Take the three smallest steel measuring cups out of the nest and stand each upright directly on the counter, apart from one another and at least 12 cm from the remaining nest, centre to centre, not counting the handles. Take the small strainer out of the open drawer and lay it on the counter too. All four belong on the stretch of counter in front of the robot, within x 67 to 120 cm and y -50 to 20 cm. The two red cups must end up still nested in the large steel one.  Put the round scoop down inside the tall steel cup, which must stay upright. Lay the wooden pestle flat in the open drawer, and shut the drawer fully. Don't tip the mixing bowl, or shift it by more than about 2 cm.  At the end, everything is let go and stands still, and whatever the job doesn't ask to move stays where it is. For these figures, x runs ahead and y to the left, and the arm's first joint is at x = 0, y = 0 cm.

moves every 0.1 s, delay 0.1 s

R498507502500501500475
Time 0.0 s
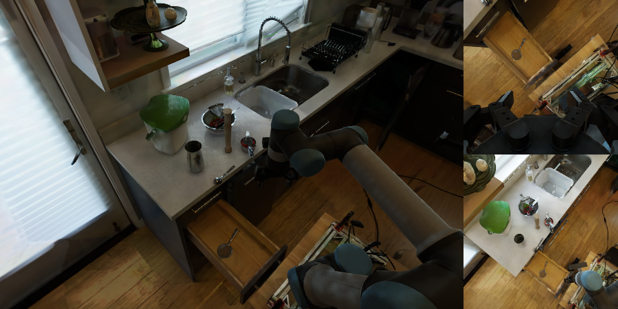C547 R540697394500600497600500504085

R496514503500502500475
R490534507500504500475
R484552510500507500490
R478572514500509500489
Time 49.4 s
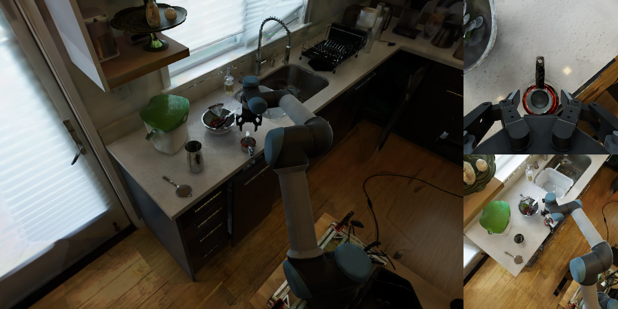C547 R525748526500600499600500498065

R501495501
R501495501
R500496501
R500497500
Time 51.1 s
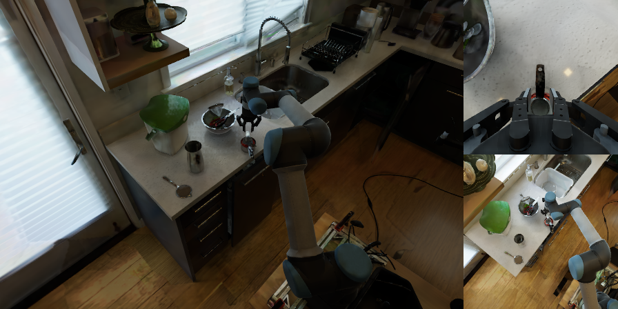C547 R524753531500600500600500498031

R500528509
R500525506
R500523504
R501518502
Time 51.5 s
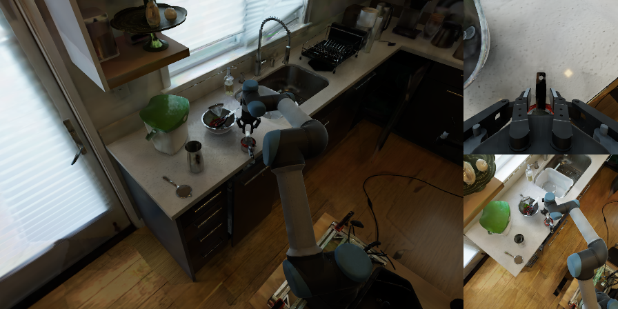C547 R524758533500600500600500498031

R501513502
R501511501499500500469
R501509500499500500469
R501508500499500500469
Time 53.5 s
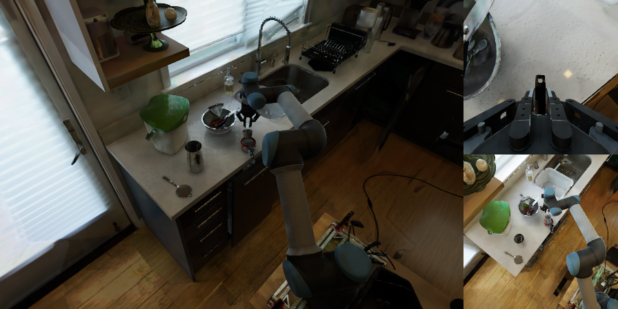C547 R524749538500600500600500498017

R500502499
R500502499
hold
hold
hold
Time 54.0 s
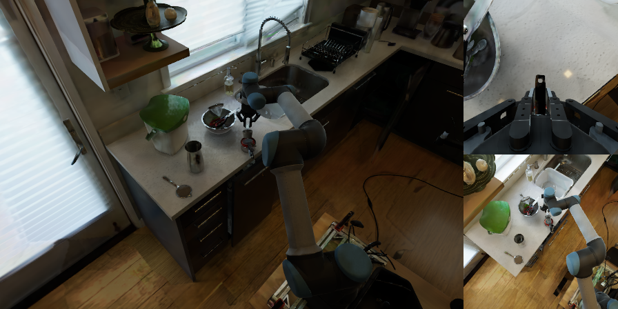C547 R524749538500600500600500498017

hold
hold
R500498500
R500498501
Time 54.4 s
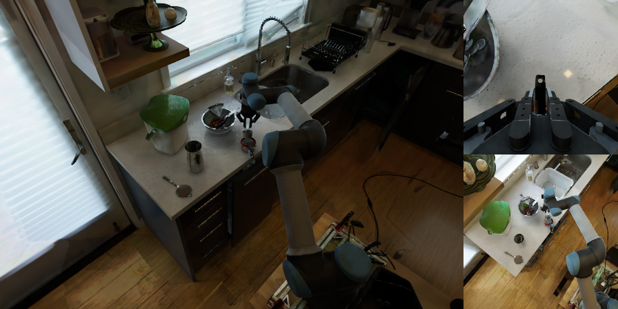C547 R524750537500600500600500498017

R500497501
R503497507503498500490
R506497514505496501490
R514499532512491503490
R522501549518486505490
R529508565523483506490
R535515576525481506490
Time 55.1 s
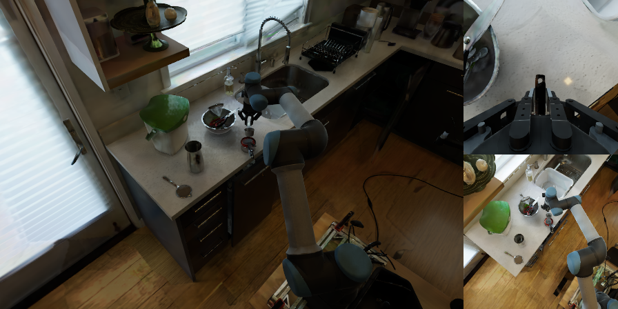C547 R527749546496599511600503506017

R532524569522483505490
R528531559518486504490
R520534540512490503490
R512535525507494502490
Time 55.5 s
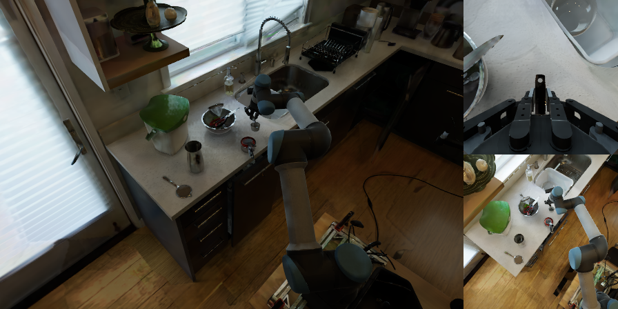C547 R534753560490596526598505519017

R507532513504497501490
R503528507
R502522503
R501517501
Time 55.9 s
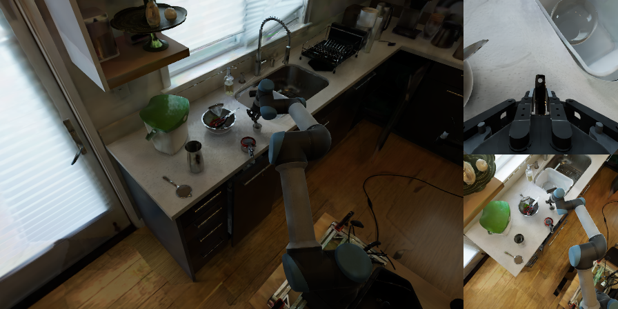C547 R536759565488594531597505523017

R501513500499499500515
R500510499499499500515
R500509499499499500515
R500507499499500500515
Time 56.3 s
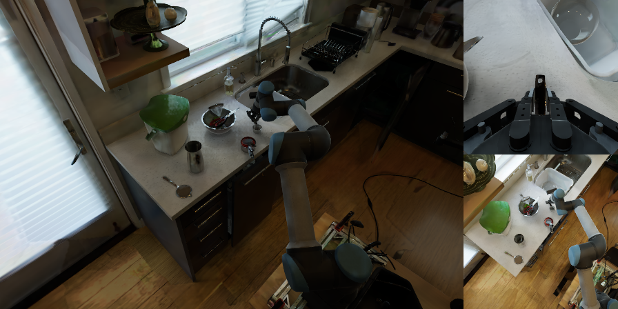C547 R536762565488594530597505523024

R500504500499500500508
R500502500
hold
hold
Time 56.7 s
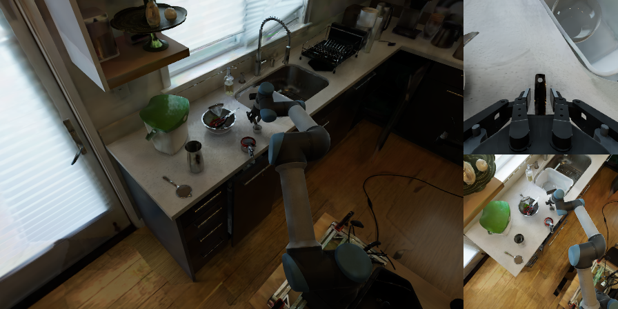C547 R536764565488595530597505524032

R500498500
R500498500
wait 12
R500491500
R500483500
R500470496499500499500
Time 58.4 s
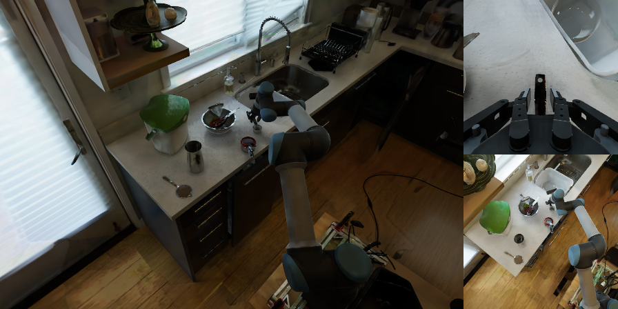C547 R536762565488595530597505523032

R499460491497499499500
R497458468490496497508
R494460446483493495508
R491466421474490493508
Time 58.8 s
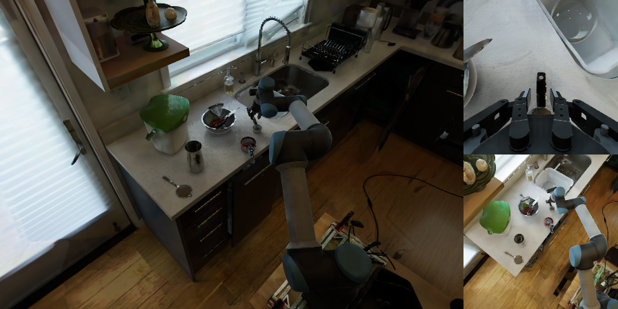C547 R536755562488596527597505524032

R489474402468488491508
R488479389464487490500
R488482382462486489500
R488483383462486490500
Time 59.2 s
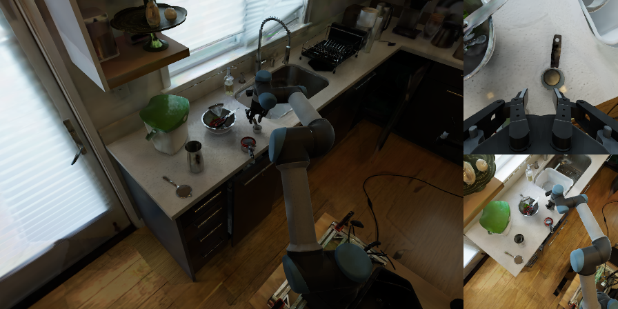C547 R534748542494600502595505531040

R489484385463486490500
R491486405469489492500
R492489424475491493500
R495493450484494496500
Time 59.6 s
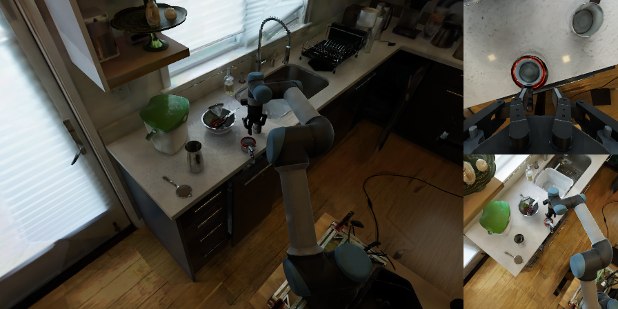C547 R532744513504595470591508540040

R496496469490496497500
R498498483495497499500
R498499491497498499500
R499500495
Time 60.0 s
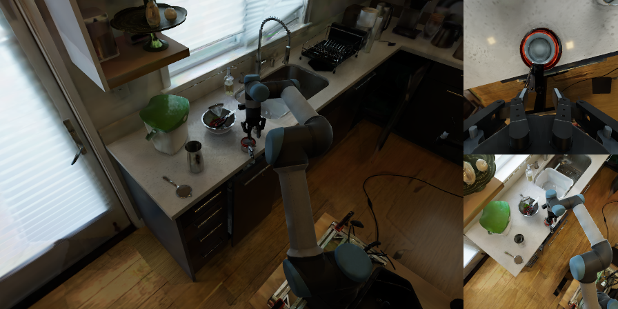C547 R531743506507593463590510542040

R499500497
hold
hold
hold
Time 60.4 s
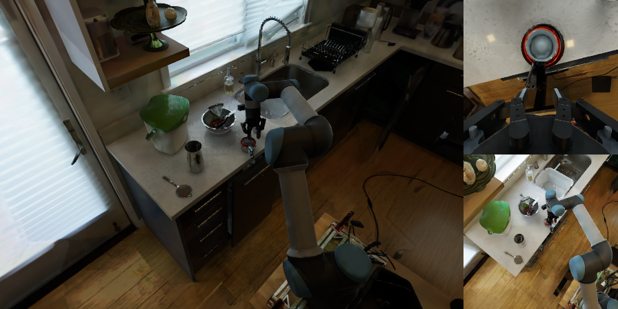C547 R531743505508592462590510543040

hold
hold
R500502501
R500502501
R500502501
R500502501
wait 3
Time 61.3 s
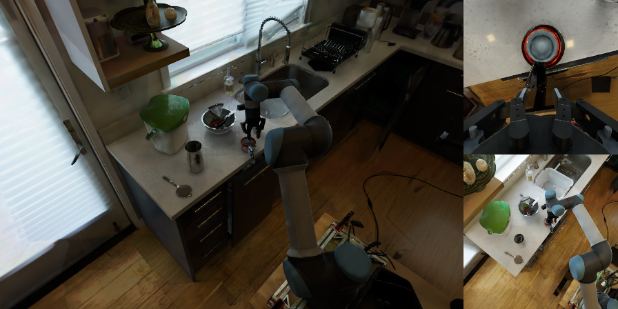C547 R531743505508592462590510543040

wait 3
R501506498500501500491
R501512496500501500491
R502518494500501500491
R503521492
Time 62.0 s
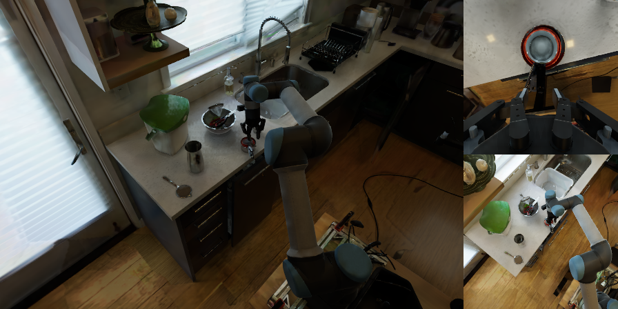C547 R531744505508592462590510542036

R503520491
R503518491
R502515492
R502512493
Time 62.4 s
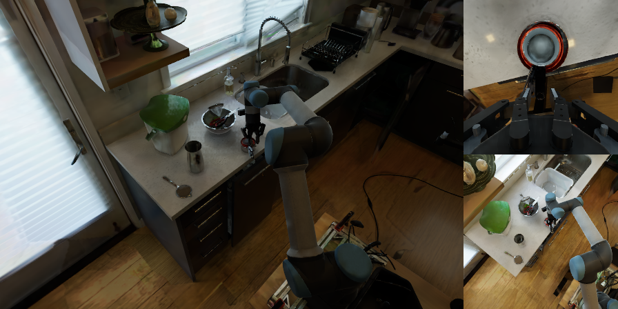C547 R531750503508592462590510542031

R502507495
R501503496
R501500497501500501469
R501498498501500501469
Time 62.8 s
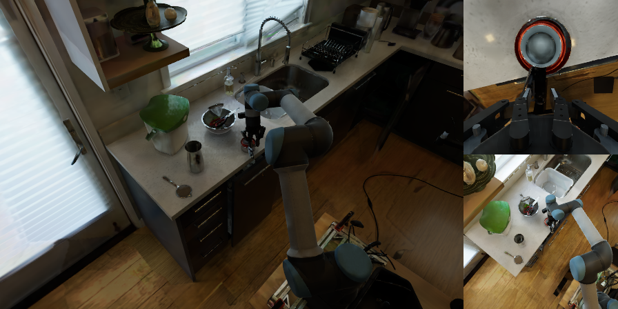C547 R532753502508592462590510542031

R501497499501500501469
R501496499
R501496499500500500483
R500497500500500500484
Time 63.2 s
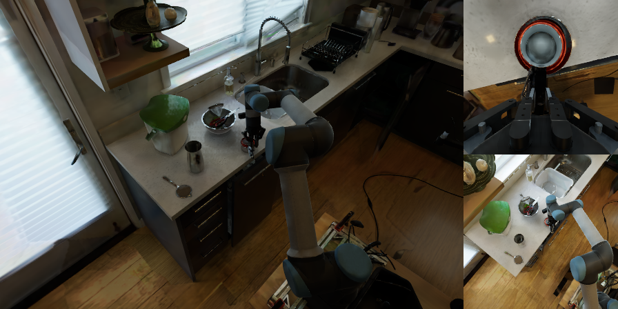C547 R532753502507592462590510542016

R500492502500500500484
R499487505500500500484
R498477509
R497469513
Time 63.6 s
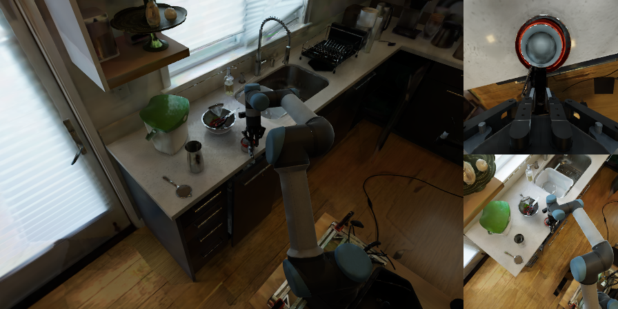C547 R532751502507592462590510542016

R497468514
R497470514
R498480510
R499489507
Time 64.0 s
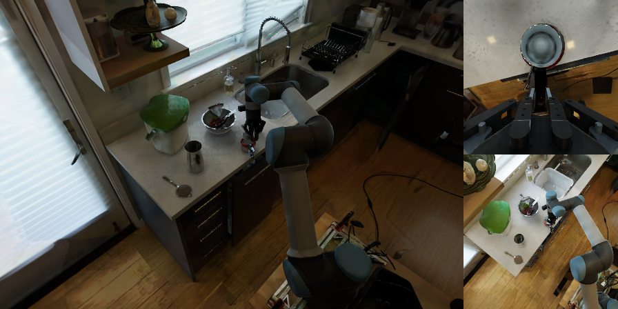C547 R531743505507593463590510542016

R499496504
R499501502
R500503501
R500505501
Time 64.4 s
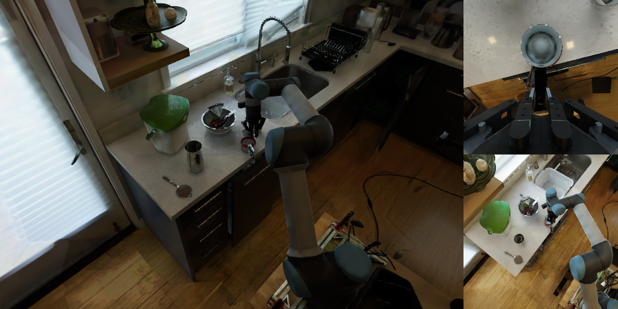C547 R531740506507593463590510542016

R500505501
R500504500
R500503500
hold
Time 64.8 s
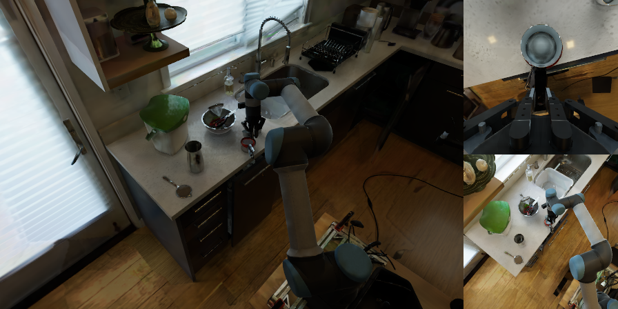C547 R531741506507592463590510542016

hold
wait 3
R491499498503499500490
R483499496507499501490
R461503490515499503490
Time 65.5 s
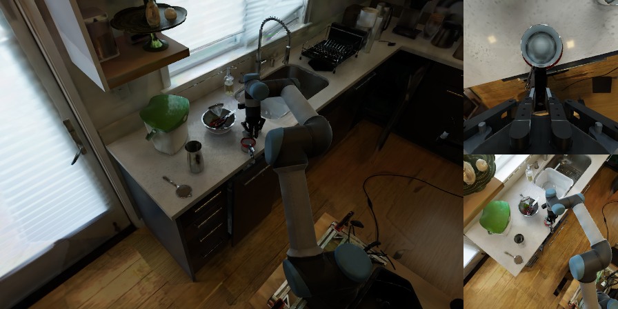C547 R531742506507593463590510542016

R441507485522499504490
R423521480526499505490
R411534477528498506490
R415544477526498506490
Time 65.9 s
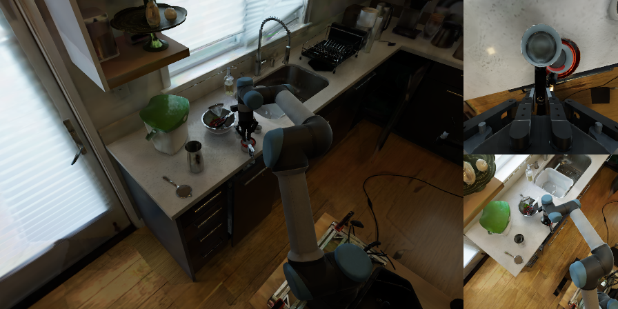C547 R519745504505597477590506544016

R421550478523498505490
R443547483516499504490
R462544488511500502490
R478535492506500501490
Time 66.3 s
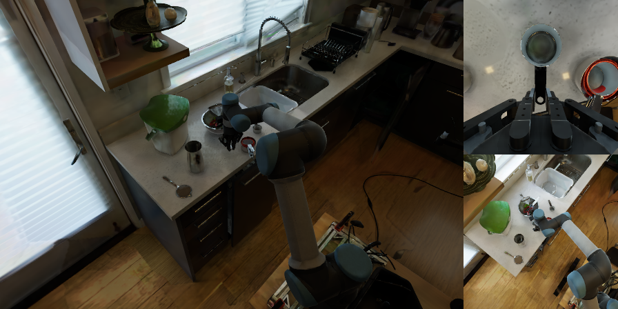C547 R500756499501600496589501546016

R488530495503500501490
R494521497
R497514498
R498508498500500500517
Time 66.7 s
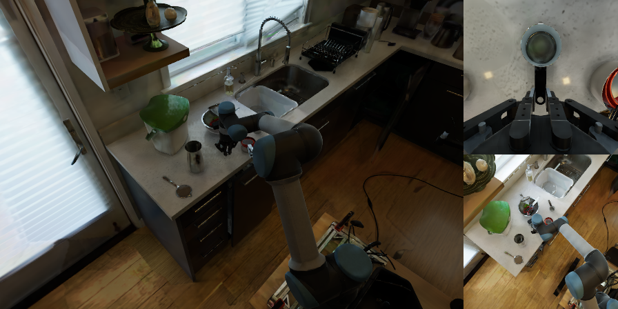C547 R496764498500600500589500546016

R499505498500500500517
R499503498500500500517
R499502499500500500517
R499500499500500500509
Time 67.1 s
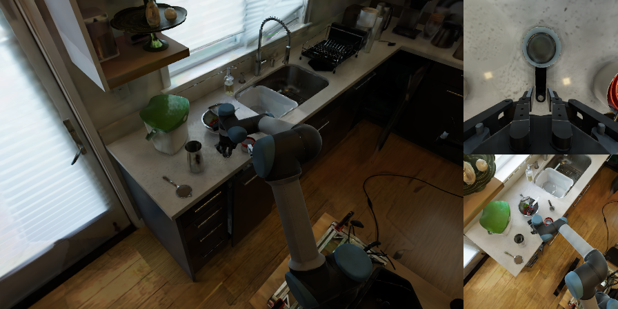C547 R496765497500600500589500546028

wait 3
R501493500
R501487500
R502474501
R504462502499501500500
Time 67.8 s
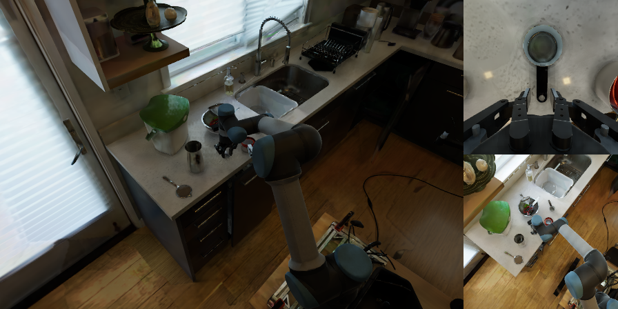C547 R496765497500600500589500546032

R518455503496503499508
R533453505493506498508
R555456506489510496508
R572460508485514495507
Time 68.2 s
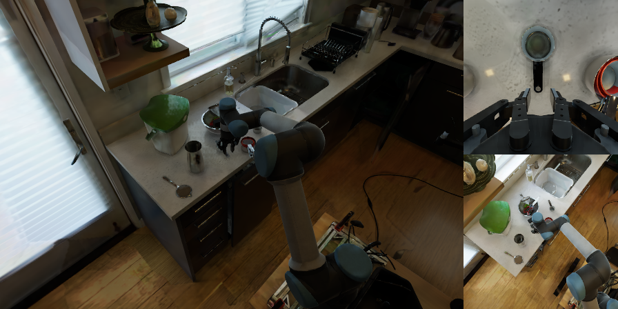C547 R501756497502600495590501543040

R580465508484515494500
R581468508483515494500
R568474507486513495500
R554478506489510497500
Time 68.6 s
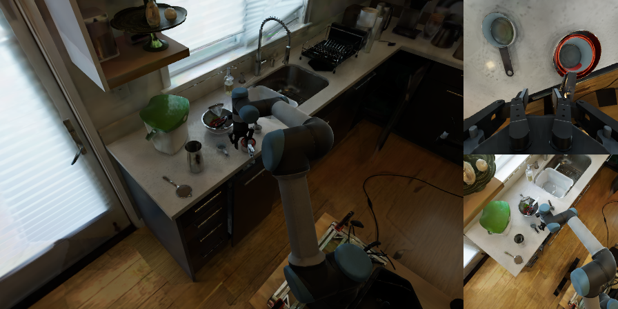C547 R519749498505598481595501532040

R536485504493507498500
R523491503496504499500
R513495502
R507497502
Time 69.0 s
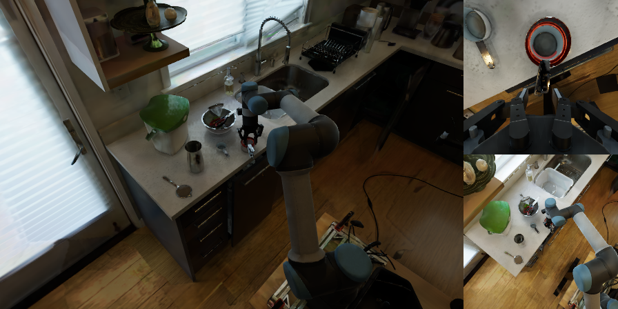C547 R527746499506597475596502527040

R504498502
R503498502
R502498502
R501498502
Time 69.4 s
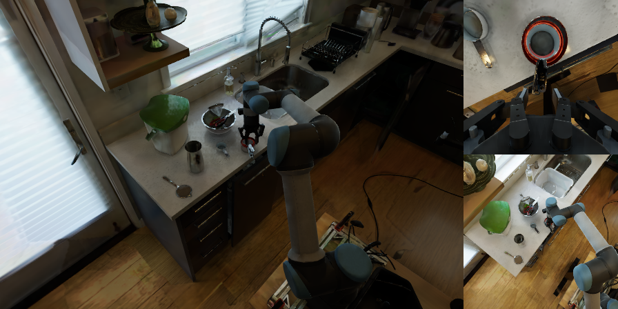C547 R528746499506596474596502526040

hold
hold
hold
hold
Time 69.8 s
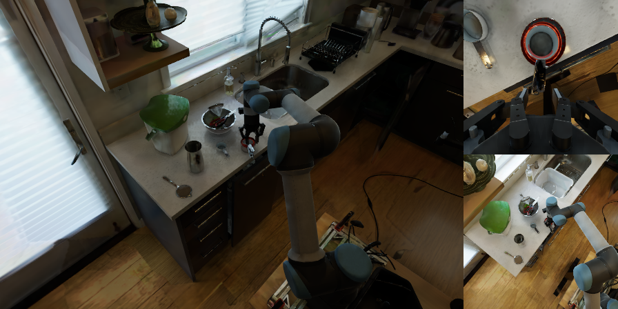C547 R528745500505597474596502526040

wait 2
R500508498500500500491
R501514497500500500491
R502520495500500500491
R502524494
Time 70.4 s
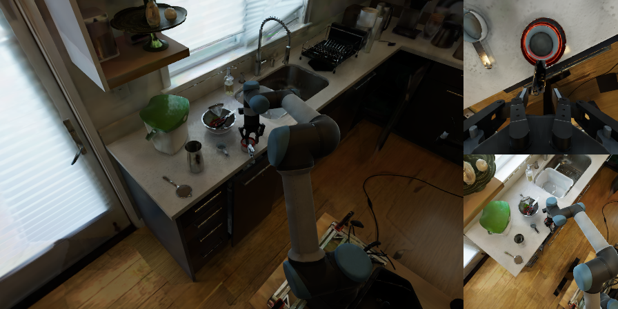C547 R528746500505597475596502526035

R503524494
R502523494
R502521495
R502519495
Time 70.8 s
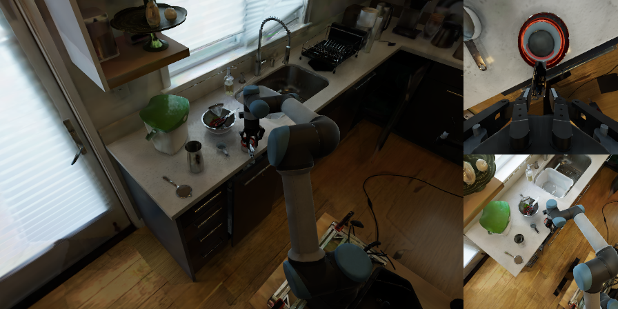C547 R529752498505597475596502526031

R502514496
R501510497
R501507498500501500469
R501505498500501500469
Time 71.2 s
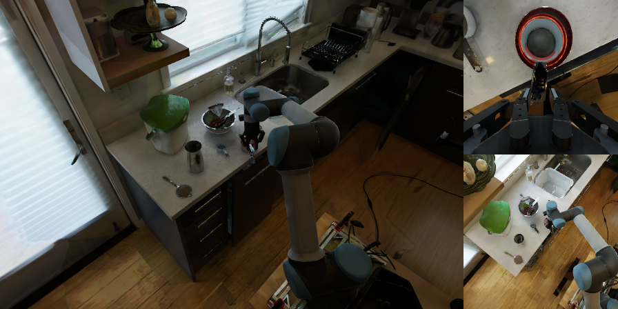C547 R529755498505597475596502526031

R501504499500501500469
R501503499
R501502499500500500484
R500501499500500500484
